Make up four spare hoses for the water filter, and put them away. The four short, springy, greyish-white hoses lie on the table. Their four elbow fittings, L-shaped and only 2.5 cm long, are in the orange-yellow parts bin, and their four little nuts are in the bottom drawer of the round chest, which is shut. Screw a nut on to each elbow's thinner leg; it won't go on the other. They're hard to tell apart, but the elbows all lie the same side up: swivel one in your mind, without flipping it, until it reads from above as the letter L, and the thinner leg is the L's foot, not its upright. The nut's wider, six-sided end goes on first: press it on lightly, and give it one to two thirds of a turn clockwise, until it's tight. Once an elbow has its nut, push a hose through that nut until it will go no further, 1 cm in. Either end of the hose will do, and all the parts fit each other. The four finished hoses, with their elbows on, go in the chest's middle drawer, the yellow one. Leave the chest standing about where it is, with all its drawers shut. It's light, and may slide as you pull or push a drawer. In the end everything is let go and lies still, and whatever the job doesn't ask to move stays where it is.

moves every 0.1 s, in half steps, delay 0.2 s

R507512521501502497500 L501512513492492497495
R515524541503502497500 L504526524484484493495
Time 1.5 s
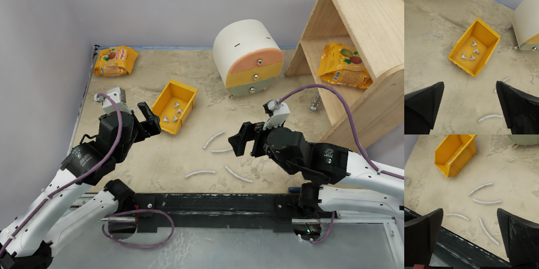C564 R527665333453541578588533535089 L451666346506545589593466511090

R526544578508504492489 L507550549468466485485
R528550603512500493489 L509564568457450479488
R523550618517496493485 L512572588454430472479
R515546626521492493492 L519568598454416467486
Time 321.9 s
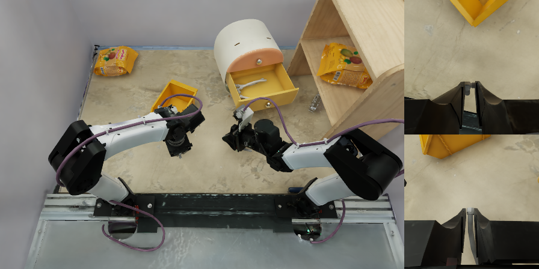C564 R516706353429538560569519570013 L475708338490595530593498537019

R501504497
R501504497
R501506497
R501504497
R501504497
R501504497
R501504497
R498492490505494487490 L509490496488496496490
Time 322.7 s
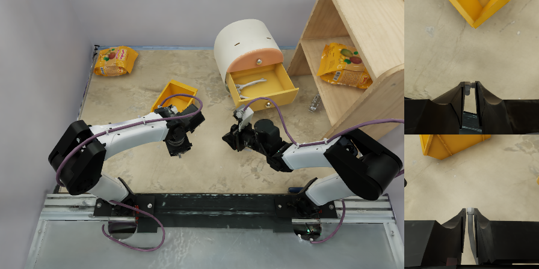C564 R516706353429538560569519570013 L475708338489595531593499537019

R498480484511488474490 L519476494476494490490
R495454472524478453490 L540452492454490478490
R498438464535470433490 L556436483437486468490
R506442456541464416490 L565426469420484459490
R519460451544462402490 L570422454410484455490
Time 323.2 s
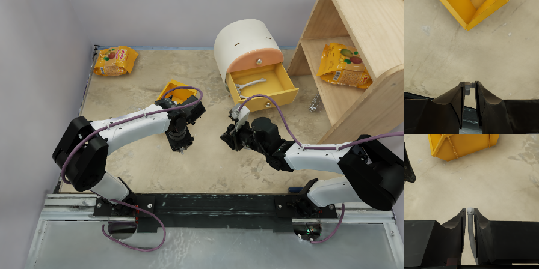C564 R512695350428539557564504577013 L480702342495598520591496542019

R532480452544462393490 L567420442404482451490
R539488454547462390490 L565416438402478447490
R542480459550460391490 L563414437403474443490
R539468464554458395490 L562410442406470439490
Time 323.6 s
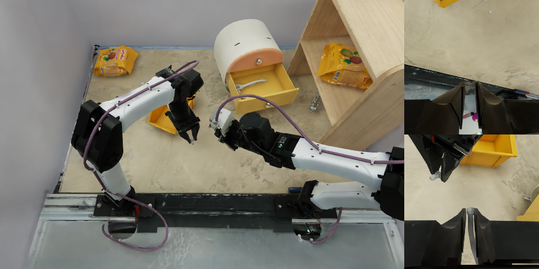C564 R508682342432551553540465585013 L489692343515598485585495553019

R537464470557456396490 L561410449409464436490
R536466472559454398490 L562406457412460434490
R535468475559452398490 L560406467416456433490
R534462477560450399490 L557410470419454434490
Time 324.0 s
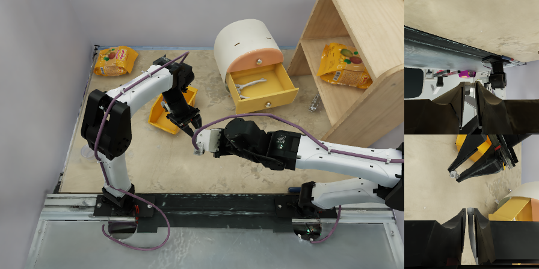C564 R508671335441561554500434575013 L495683338542579456575498567019

R530456479564450402490 L546426475425458444490
R526452479564448404490 L541434483434462451490
R523466486559454413490 L531444496455472464490
R516478496553460420490 L522454502468478474490
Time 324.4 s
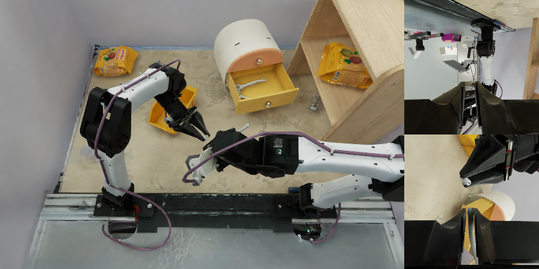C564 R508661329450565557456424548013 L500676334565552445563503578019

R506504510539474438490 L517462504479484481490
R497524519528482454490 L512470502481486484490
R499526518519492468490 L509474501482488488490
R502522514512496478490 L508476499483490490490
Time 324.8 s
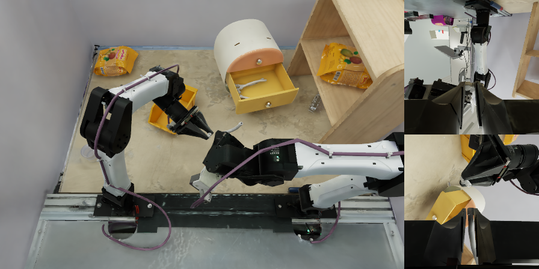C564 R507658328457566561431432524013 L502673335571544445559504580019

R505518511510498483490 L506476500487492490490
R506518510507500486490 L506478500490494491490
R506518508507502486490 L504482498492496492490
R506520508505502487490 L502486499496498495490
